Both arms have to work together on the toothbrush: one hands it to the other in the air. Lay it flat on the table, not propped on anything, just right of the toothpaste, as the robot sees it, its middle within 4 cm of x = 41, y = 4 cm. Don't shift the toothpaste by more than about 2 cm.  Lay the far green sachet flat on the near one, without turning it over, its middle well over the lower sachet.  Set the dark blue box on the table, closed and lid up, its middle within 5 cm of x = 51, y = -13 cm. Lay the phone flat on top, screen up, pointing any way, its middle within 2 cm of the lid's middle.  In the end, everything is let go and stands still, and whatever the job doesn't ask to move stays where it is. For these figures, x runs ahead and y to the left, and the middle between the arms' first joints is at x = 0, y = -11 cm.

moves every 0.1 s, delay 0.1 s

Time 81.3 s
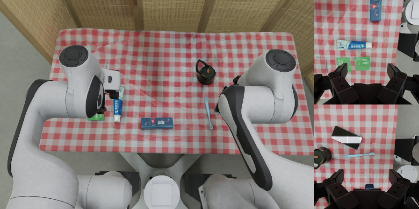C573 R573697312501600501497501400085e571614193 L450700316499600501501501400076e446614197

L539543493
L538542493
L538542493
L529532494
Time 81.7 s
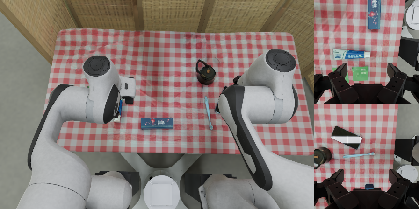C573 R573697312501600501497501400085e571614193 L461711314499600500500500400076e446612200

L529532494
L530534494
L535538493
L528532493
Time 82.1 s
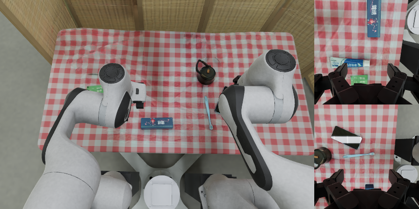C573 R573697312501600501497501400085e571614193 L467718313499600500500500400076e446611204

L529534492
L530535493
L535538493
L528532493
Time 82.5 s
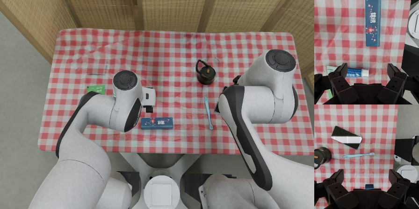C573 R573697312501600501497501400085e571614193 L475726312499600501500501400076e447609210

L529534492
L530535493
L534539492
L528532492
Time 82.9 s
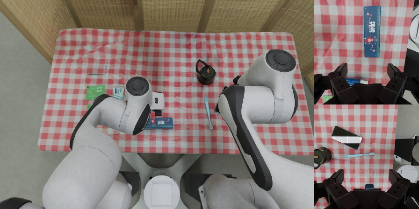C573 R573697312501600501497501400085e571614193 L485735311499600501500501400076e450607219

L527534492
L525533493498498499500
L525532494
L523529494
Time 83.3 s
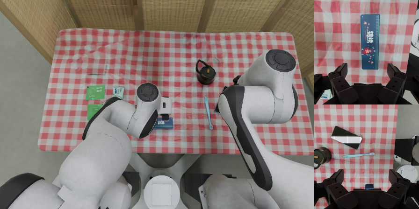C573 R573697312501600501497501400085e571614193 L492743309499600501500501400076e453606228

L520526496
L516523498
L513520499
L511517499
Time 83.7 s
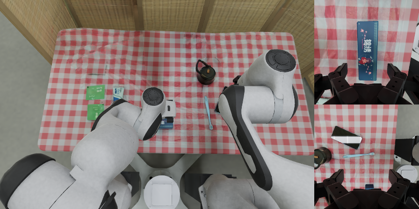C573 R573697312501600501497501400085e571614193 L496750307500600500501500400076e455606235

L509516499
L508513500
L506513500
L504514500
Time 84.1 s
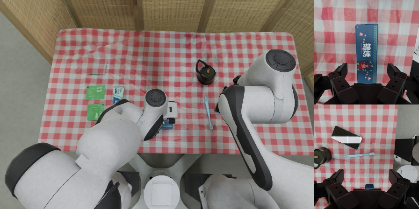C573 R573697312501600501497501400085e571614193 L498753307500600500501500400076e457606240

L503513500
L502511500
L502508501
L501506501
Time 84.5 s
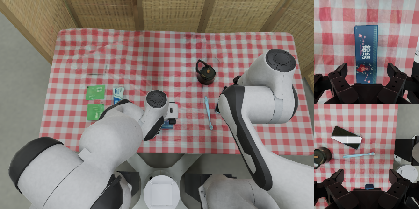C573 R573697312501600501497501400085e571614193 L499755307500600500501500400076e457607243

L501505502
L501504501
L501503501
L501502500
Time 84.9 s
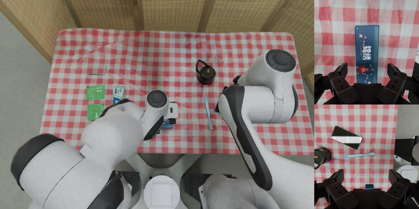C573 R573697312501600501497501400085e571614193 L499756307499600499501499400076e457607244

hold
hold
hold
hold
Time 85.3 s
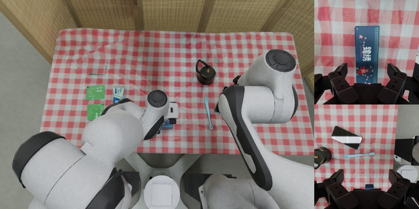C573 R573697312501600501497501400085e571614193 L499756307499600499502499400076e458607245

L499504500
L498508500
L498516500
L498521499
L499522498
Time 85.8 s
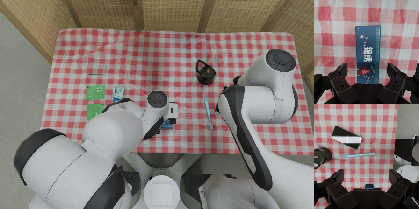C573 R573697312501600501497501400085e571614193 L499758308499600500501500400076e458608248

L499521498
L499517499
L499514501
L499512502
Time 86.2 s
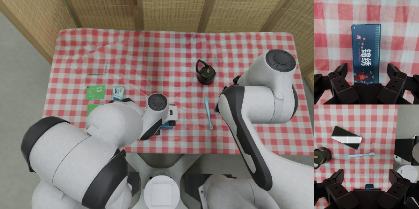C573 R573697312501600501497501400085e571614193 L499764307499600500501500400076e459609254

L499512502
L499512502
L499510501
L500507501
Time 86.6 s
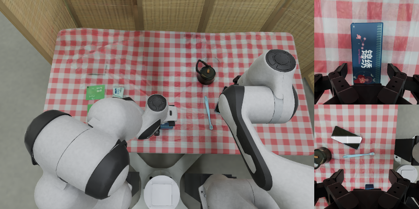C573 R573697312501600501497501400085e571614193 L499767307499600500501500400076e459611258

L500504501
L501502501
hold
hold
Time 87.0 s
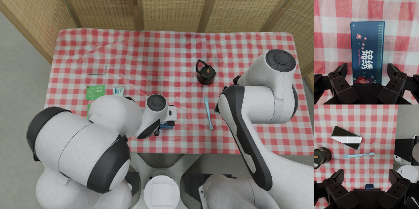C573 R573697312501600501497501400085e571614193 L498768307500600499502499400076e459612260

hold
hold
hold
L500500500501500500460
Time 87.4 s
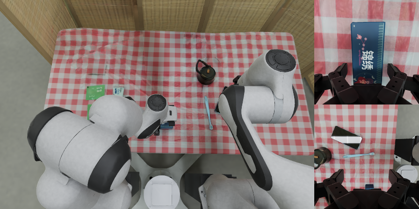C573 R573697312501600501497501400085e571614193 L499768307499600499502499400076e459612261

L500500500501500499460
L499500499500500499460
L499500498500500500460
L498500498500500500460
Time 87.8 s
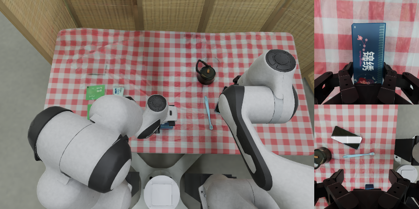C573 R573697312501600501497501400085e571614193 L499768308500600500502500400050e460612261

L498500498500500500460
L498500498500500500460
L498500498500500500460
L498500498
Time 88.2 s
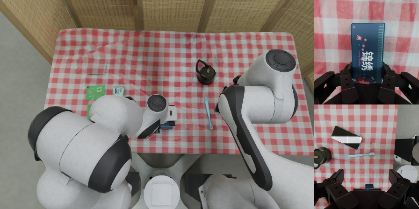C573 R573697312501600501497501400085e571614193 L499768308500600500502500400048e460612261

L498500498
L498500498
L498500498
L498500498
L498500498
L498500498
L498500498
L498500498
L498500498
L498500498
L498500498
L498500498
L498500498
L499491501500499500490
L500481503500498500490
L504472515500494500490
L507464527500491501490
L510465540500488502490
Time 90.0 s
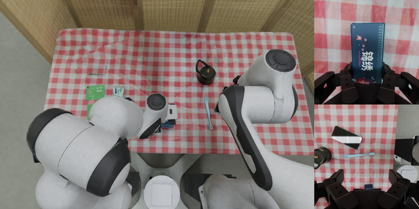C573 R573697312501600501497501400085e571614193 L500766309501600500506500400048e459611259

L514469548500486502490
L516476548499485501490
L517484549498484501490
L517491550498484501490
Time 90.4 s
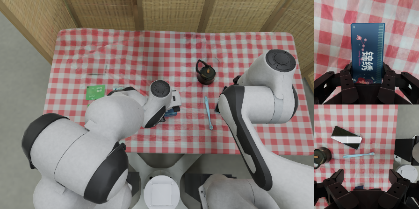C573 R573697312501600501497501400085e571614193 L503757321501600502520502402048e459610257

L518496552497483501490
L519501553497483501490
L520503554497483501490
L521505554497484502490
